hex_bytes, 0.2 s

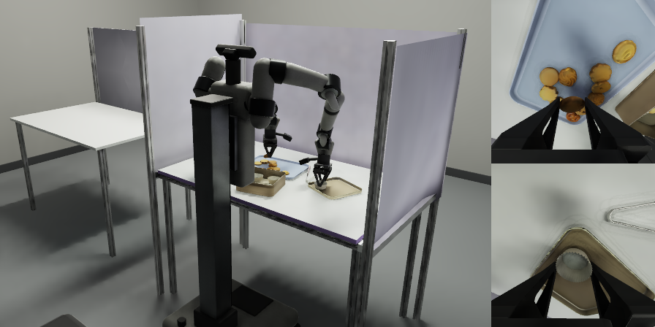R 344 793 1911, -8 98 -18, 36 20 91, 55. L 122 745 2176, -1 100 0, 2 0 -100, 41. Base. Camera 819, 0 34 94, 100 0 0

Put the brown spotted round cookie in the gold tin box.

8008008008008008006727EE81E8027E67F77FC8C4800800800
